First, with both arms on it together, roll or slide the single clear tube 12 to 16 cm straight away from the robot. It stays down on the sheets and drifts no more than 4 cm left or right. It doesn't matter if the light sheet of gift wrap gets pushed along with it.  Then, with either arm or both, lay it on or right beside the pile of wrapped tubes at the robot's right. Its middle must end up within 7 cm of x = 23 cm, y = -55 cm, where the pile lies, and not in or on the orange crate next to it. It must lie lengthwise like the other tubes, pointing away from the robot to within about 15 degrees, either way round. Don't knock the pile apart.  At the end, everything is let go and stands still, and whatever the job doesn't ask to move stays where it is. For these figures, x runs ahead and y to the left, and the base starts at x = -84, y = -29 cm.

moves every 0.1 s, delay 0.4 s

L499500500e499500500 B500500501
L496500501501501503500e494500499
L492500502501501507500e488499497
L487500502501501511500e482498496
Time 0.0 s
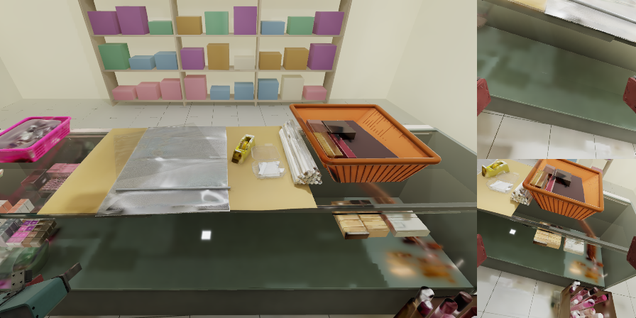C535 R617552294497545589596476516086e673558198 L392631321498547588595474516086e403638197 E500534

L483498503502502514500e476497495
L481497503502503517500e471495493
L479495504503504519500e466493493
L478493506503506522500e461490493
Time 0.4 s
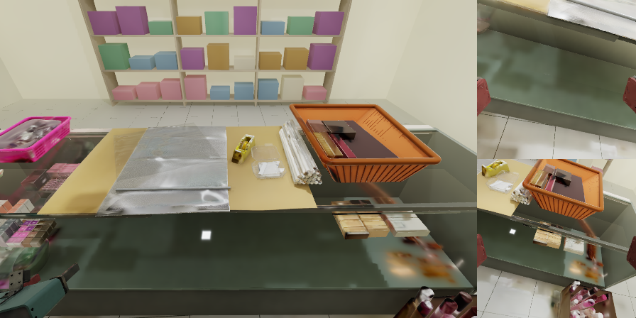C535 R617552294497545589596476516086e673558198 L390631322496546589597480515086e400638196 E500534

L478490508503507525500e456488495
L480487509505509527500e453484495
L483484511505511529500e451479496
L487482512505513531500e449476500
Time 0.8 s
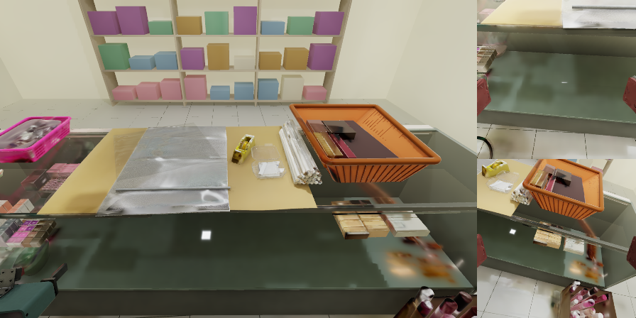C535 R617552294497545589596476516086e673558198 L381629323489541591599504510086e387635193 E500534

L493479514506515532500e448472503
L500479514506517533500e447467507
L507479515506519534500e447463511
L515480515506522535500e449459516
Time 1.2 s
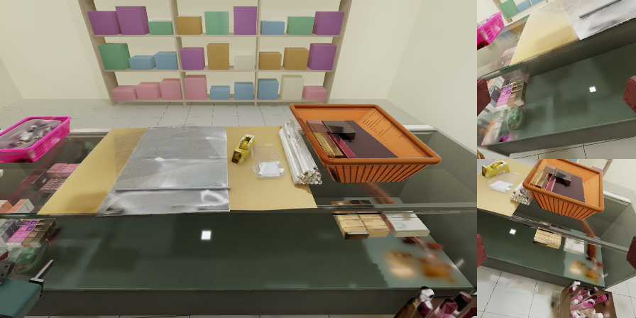C535 R617552294497545589596476516086e673558198 L373624327487530594590543498086e367628192 E500534

L522483514506524536500e452456521
L529487512505526536500e456454526
L536491509505528536500e460452531
L540496506505530534500e466450536
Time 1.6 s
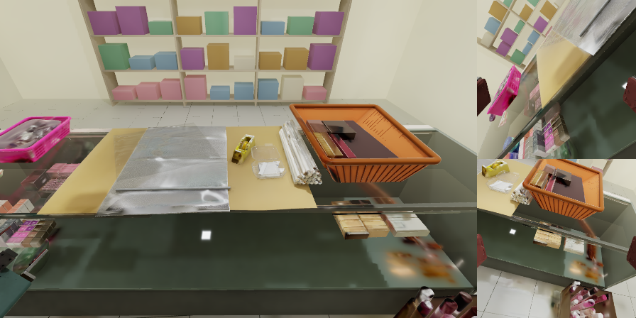C535 R617552294497545589596476516086e673558198 L373614333501518598557581485086e346614195 E500534

L543502502504531534500e471449541
L545507498504532535500e478450546
L546512494503533534500e484451550
L544516490503534533500e491454552
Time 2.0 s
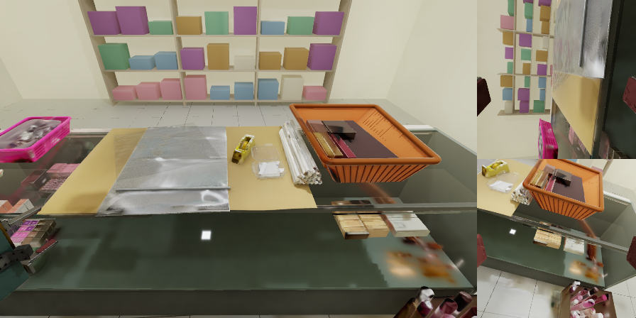C535 R617552294497545589596476516086e673558198 L385609338530518594501598481086e328595207 E500534

L541518488503534532500e498456554
L540520485501533529500e505459556
L538524482502533529500e511464557
L533520483503533527500e517467556
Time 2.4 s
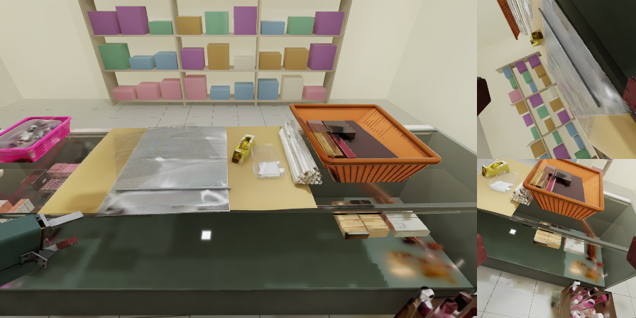C535 R617552294497545589596476516086e673558198 L404612337557535574448586499086e320574226 E500534

L531519482503532526500e523471555
L529518481502531524500e528475553
L527517482503530523500e532479551
L526514483503529521500e535483548
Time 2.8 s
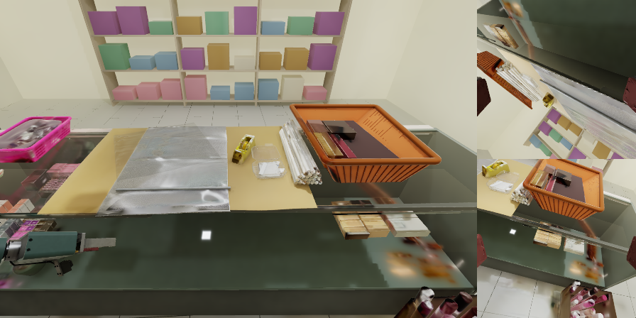C535 R617552294497545589596476516086e673558198 L420620331566561545425557534086e322558249 E500534

L525512484503528519500e537487544
L525510484503526518500e539491540
L524509484503524516500e539494536
L523507485503522514500e539496532
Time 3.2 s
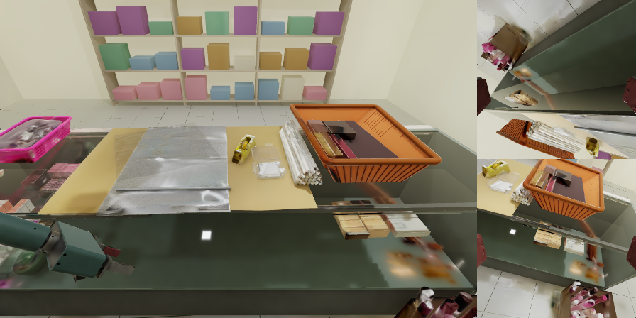C535 R617552294497545589596476516086e673558198 L432626324556581520433529568086e333548270 E500534

L522505486503521513500e538498528
L521504487503519511500e536500524
L519503488502517509500e533501520
L517502489502515508500e531502516
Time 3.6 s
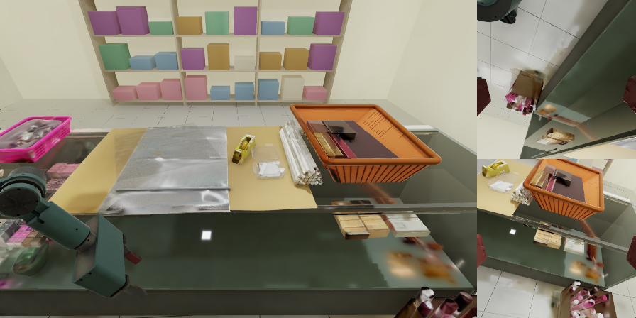C535 R617552294497545589596476516086e673558198 L442630317539592506458512590086e349544286 E500534

L515501489502512507500e527502513
L513500491502510506500e523502510
L510500493501508504500e518502508
L507501495501506503500e513502505
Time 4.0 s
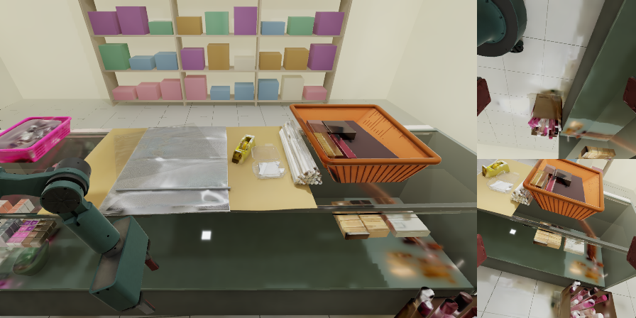C535 R617552294497545589596476516086e673558198 L451631312526597501482504598086e363543296 E500534

L503501498501504502500e508501503
Le503500501
hold
hold
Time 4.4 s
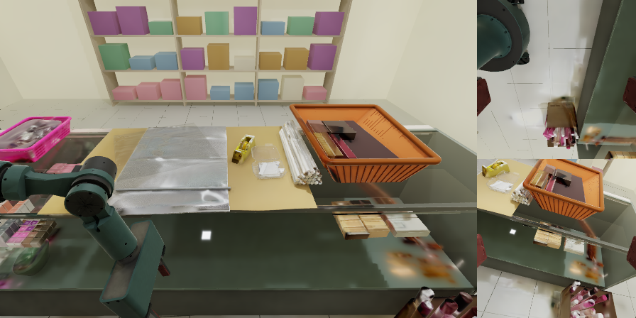C535 R617552294497545589596476516086e673558198 L456631308519598500495501600086e371544300 E500534

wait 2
R501500500499501501500e500498499
R503501500498503503500e498493495
R506503500496505506500e496487490
R509503500493508509500e493478485
R511503500491511511500e490468483
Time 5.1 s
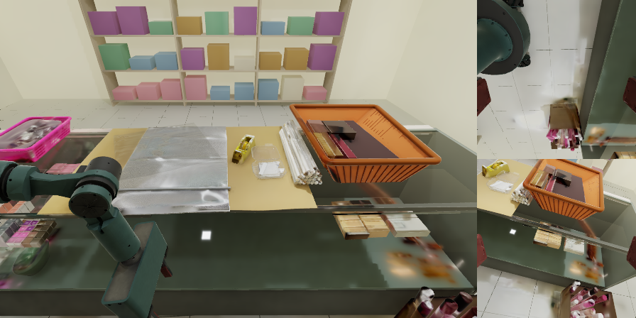C535 R617552294497545589596476516086e673557197 L457631307518598500497501600086e373544300 E500534

R512503501490513512500e487460484
R512502503490516513500e484453486
R511500505489518514500e479445489
R508499507489519515500e474438495
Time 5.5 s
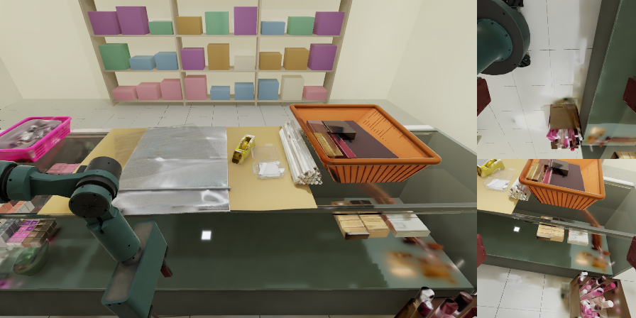C535 R619553294499551586599487508086e670550193 L457631307518598500497500600086e373544300 E500534

R504497511490521515500e470434504
R498496516490522513500e465430515
R491498523490521512500e460428528
R482501529491521512500e455432539
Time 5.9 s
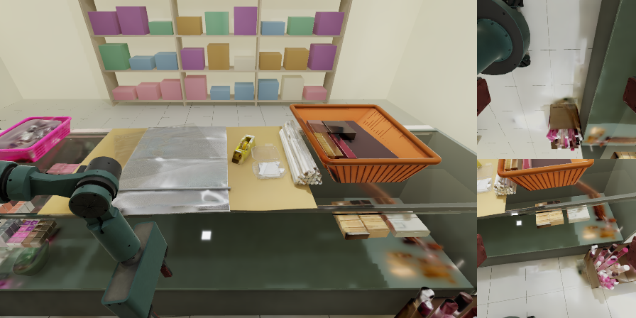C535 R624553296507564576598508484086e663530189 L457631307518598500497500600086e373544300 E500534

R473505535492521512500e451438550
R463512540493519511500e447446560
R452521543493517510500e444456569
R442531543493516510500e441467575
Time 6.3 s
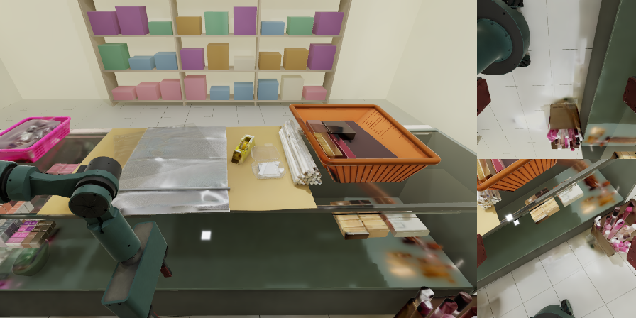C535 R622552304515576563584523452086e647502196 L457631307518598500497500600086e373544300 E500534

R431542540492515511500e439480579
R423553535491513512500e440493580
R416563526491511512500e440506577
R411569515490511512500e441516572
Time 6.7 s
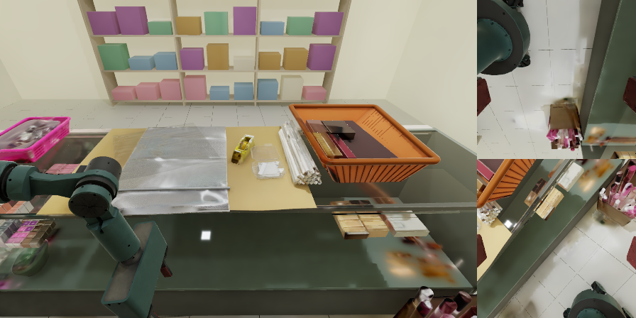C535 R606557320518585550562530427086e625482221 L457631308518598500497500600086e373544300 E500534

R409573503488511513500e444525566
R409574491487510513500e447532558
R411572479487509513500e451535549
R416566470487509512500e455537540
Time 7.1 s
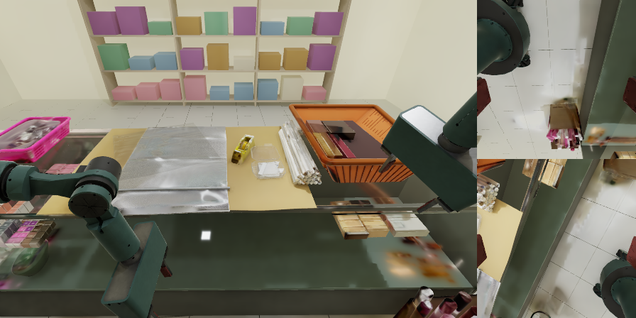C535 R574579334511592537539530413086e600479252 L457631308518598500497500600086e373544300 E500534

R423558464486509511500e460537532
R432550461487508510500e466535525
R442540461488507508500e472530519
R453530466490505506500e478525513
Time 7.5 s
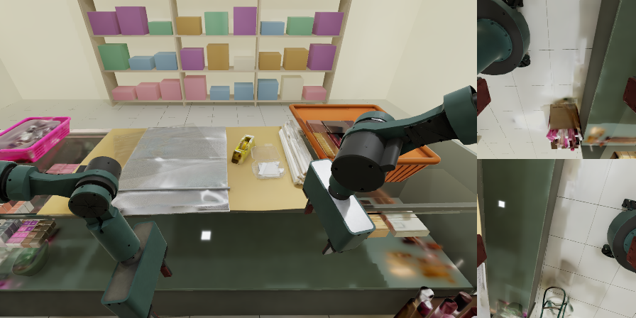C535 R537608329498598520519520404086e579491274 L457631308518598500497500600086e373544300 E500534

R466521474493504505500e484518509
R480513483495502503500e491511505
R491505491e497505503
R497502496
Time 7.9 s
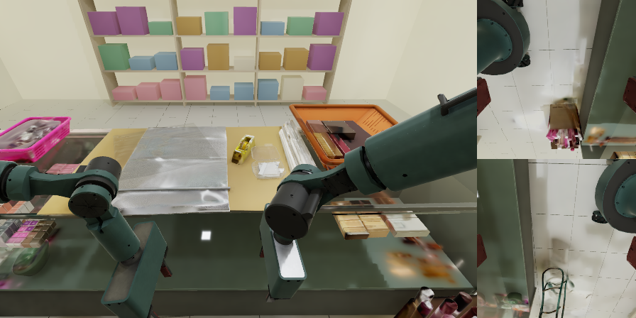C535 R511627315487599504506505400086e565504284 L457631308518598500497500600086e373544300 E500534

R498501498
R498501498
R498501497
R498501497
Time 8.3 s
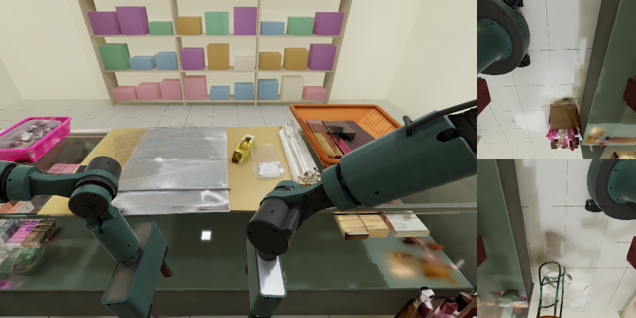C535 R504631310483599500503500400086e561508285 L457631308518598500497500600086e373544300 E500534

R498501499
hold
hold
hold
B505502500
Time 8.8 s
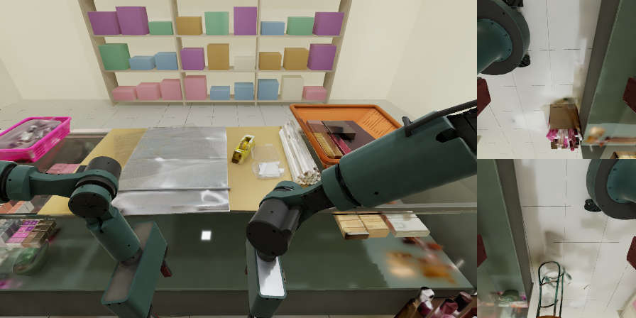C535 R504631309483599499503500400086e561508286 L457631308518598500497500600086e373544300 E500534

B509505500
B513507500
B516509500
B517510500
B517510500
B517510500
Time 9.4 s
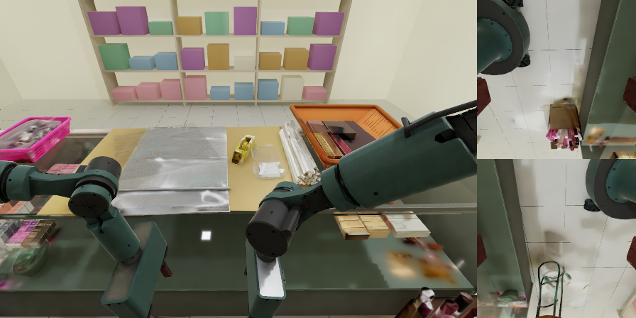C535 R504631309483599499503499400086e561509286 L457631308518598500497500600086e372544301 E500534

B516510500
B516509500
B516509500
B516509501
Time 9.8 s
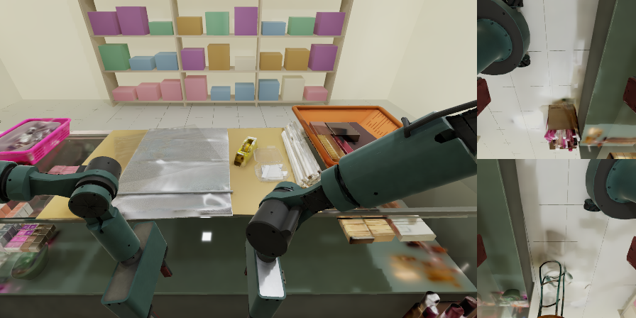C534 R506629311483599499504499400086e564507288 L460629309518598500496500600086e375543300 E500534

B517510501
B517510500
B517510500
B516510500
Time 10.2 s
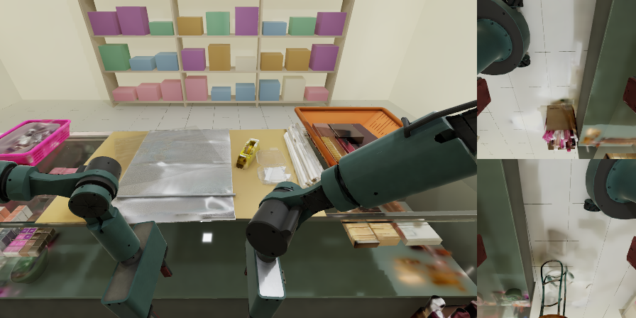C534 R506630312483599499503499400086e563508288 L459630310518598500497500600086e375544302 E500534

B516510500
B516510500
B516510500
B517510500
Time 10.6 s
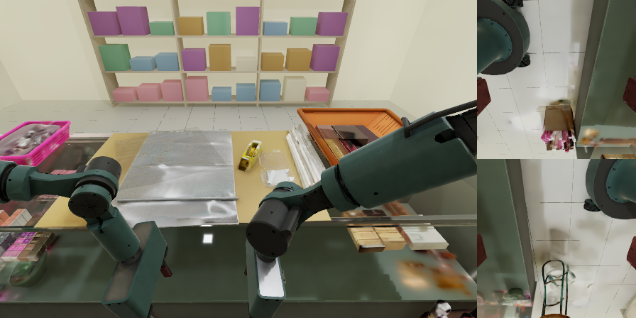C534 R509629312483599499503499400086e566507289 L462629311518598500497500600086e378543303 E500534

B517509500
B517509500
B516509500
B516510500
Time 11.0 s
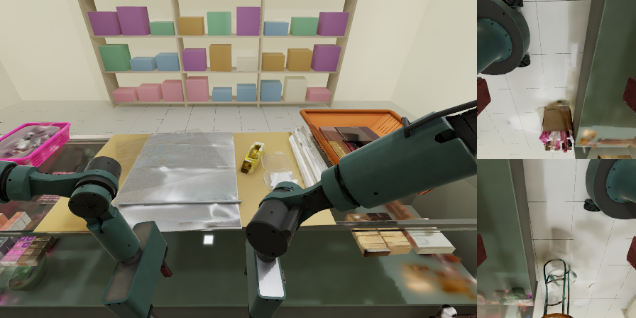C534 R506631312483599499504499400086e564509289 L459631310518598500497500600086e375544302 E500534

B516510500
B516510500
B517510500
B517510500
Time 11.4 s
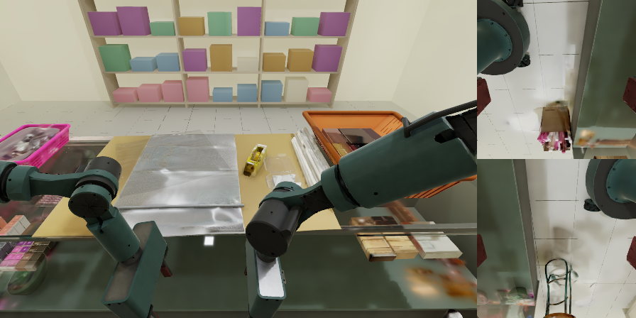C534 R500630311483599499501499400086e558507287 L454629311518598500499500600086e369543304 E500534

B517510500
B516510500
B516510500
B516509501
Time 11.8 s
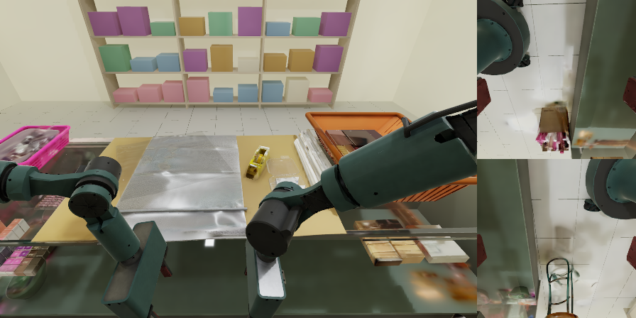C534 R507632312483599499503499400086e565510289 L461632311518598500498500600086e376545304 E500534

B516509501
B517509500
B517510500
B517510500
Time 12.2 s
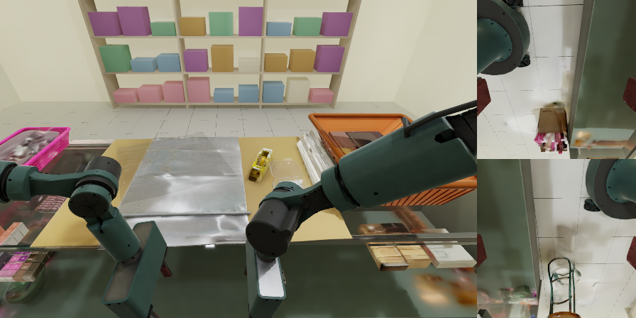C534 R506631311483599499501499400086e564508287 L459630310518598500499500600086e375544304 E500534

B517510500
B516510500
B516510500
B516510500
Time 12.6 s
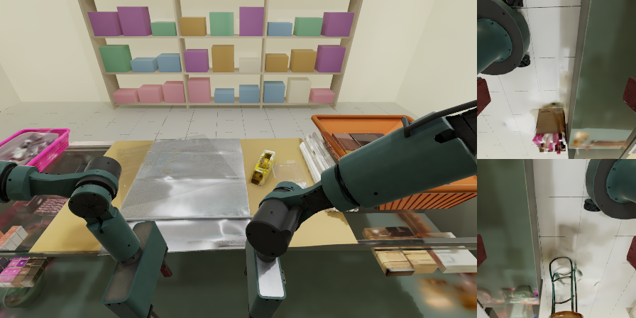C534 R506633312483599499502499400086e563511288 L459633311518598500498500600086e374546304 E500534

B516510500
B517510500
B517509500
B517509500
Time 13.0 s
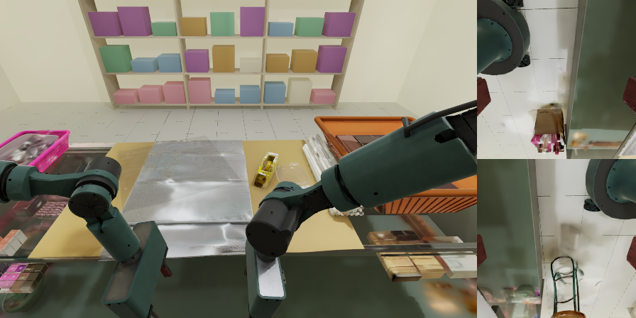C535 R509630309483599499503499400086e566508286 L462630308518598500497500600086e378544300 E500534

B516509500
B516510500
B516510500
B516510500
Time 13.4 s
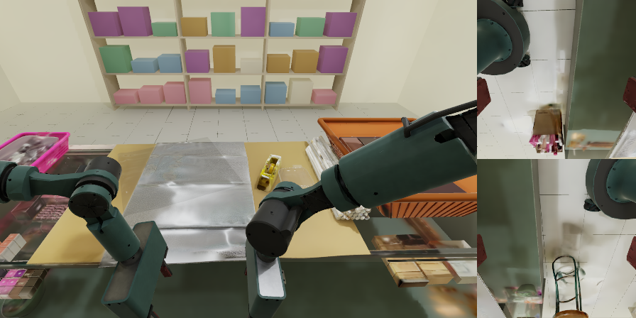C534 R508630310483599499503499400086e565508287 L461630308518598500497500600086e377544301 E500534

B517510501
B517510500
B517510500
B516510500
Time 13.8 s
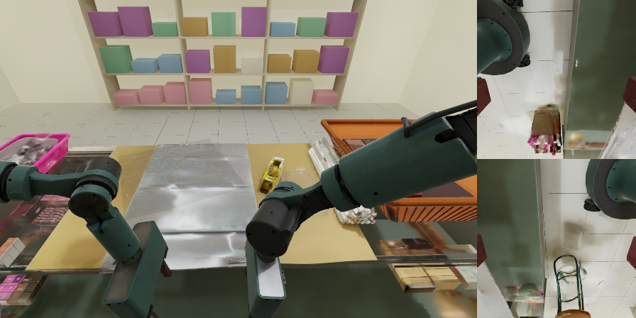C535 R506629306483599499503499400086e563506283 L459628305518598500498500600086e375542298 E500534

B516510500
B516509500
B516509500
B517509500
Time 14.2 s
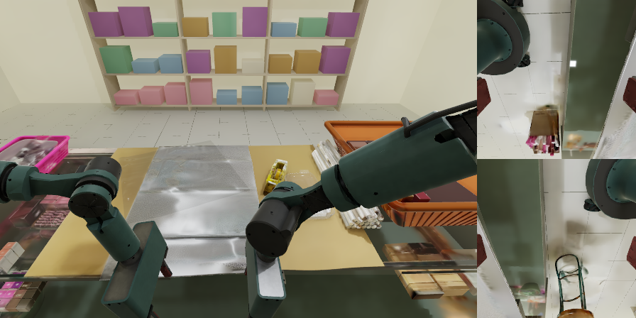C535 R506631311483599499503499400086e563509287 L459631310518598500498500600086e375545302 E500534

B516510500
B517510500
B516510500
B517510500
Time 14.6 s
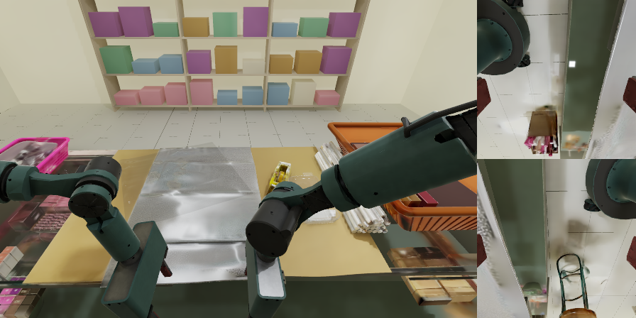C534 R506632311483599499503499400086e564510288 L460632310518598500498500600086e375546303 E500534

B516510500
B516510501
B516510501
B517509500
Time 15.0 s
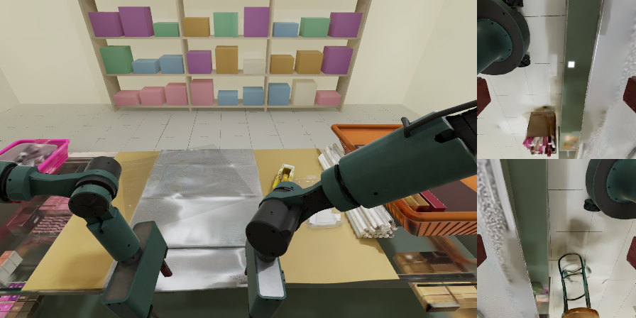C535 R507627312483599499503499400086e565505289 L460627311518598500497500600086e376540303 E500534

B517509500
B517509500
B517510500
B516510500
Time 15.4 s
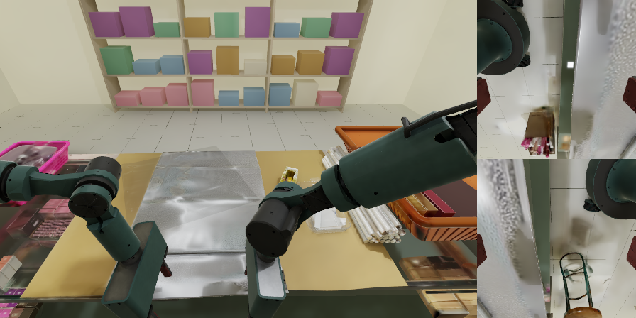C534 R506631310483599499503499400086e563509286 L459631308518598500498500600086e375545301 E500534

B516510500
B516510500
B516510500
B517510500
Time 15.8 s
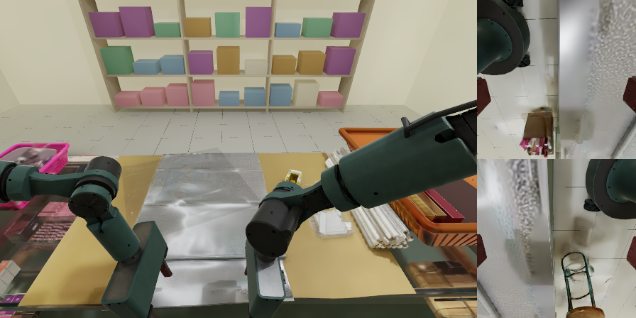C534 R505630312483599499502499400086e562508288 L458630311518598500499500600086e374544305 E500534

B517510500
B517509501
B516509501
B516509500
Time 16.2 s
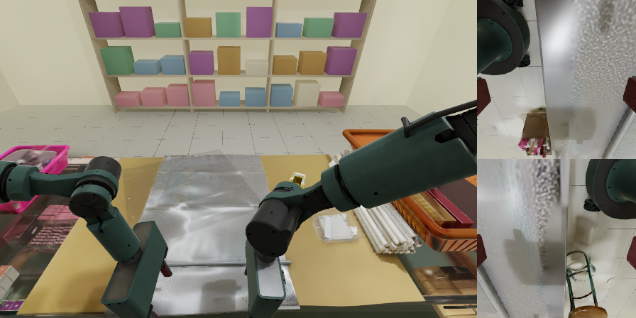C535 R501631310483599499503499400086e558509287 L454631309518598500497500600086e370544302 E500534

B516510500
B516510500
B517510500
B517510500
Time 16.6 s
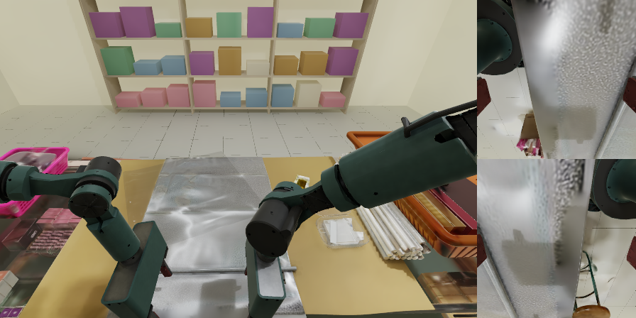C534 R506631311483599499503499400086e563509288 L459631310518598500498500600086e375544303 E500534

B517510500
B516510500
B516510500
B516509500
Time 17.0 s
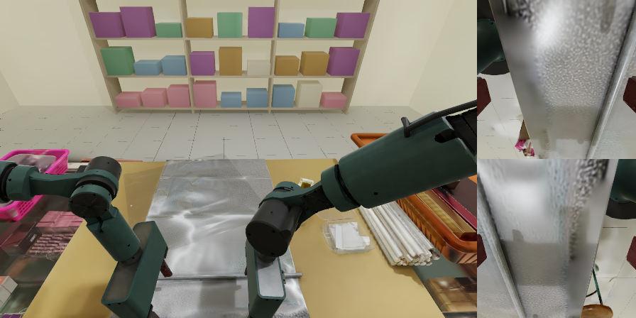C535 R508633310483599499503499400086e565510287 L461632309518598500498500600086e376546302 E500534

B516509500
B517509500
B517510501
B517510501
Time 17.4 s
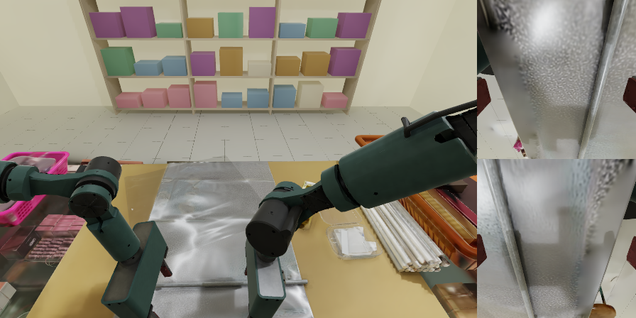C534 R503630311483599499503499400086e561507287 L457629309518598500497500600086e372543302 E500534

B516510500
B516510500
B516510500
B516510500
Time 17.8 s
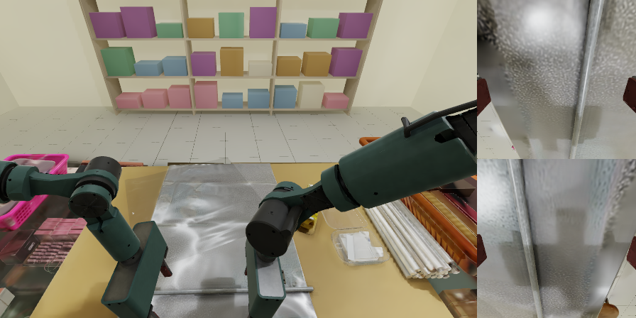C535 R506632309483599499502499400086e564510285 L460632308518598500498500600086e375545301 E500534

B517510500
B512507500
B508505500
hold
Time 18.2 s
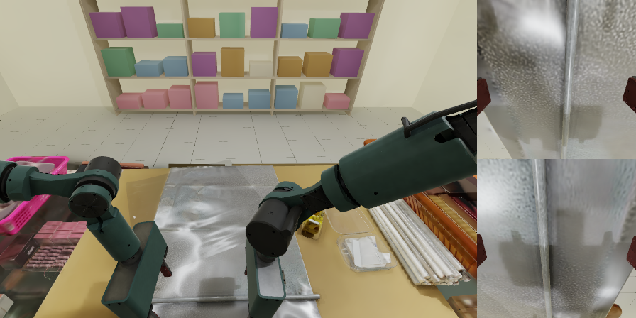C534 R504630311483599499502499400086e561507287 L457630310518598500499500600086e373543304 E500534

hold
hold
hold
E420590
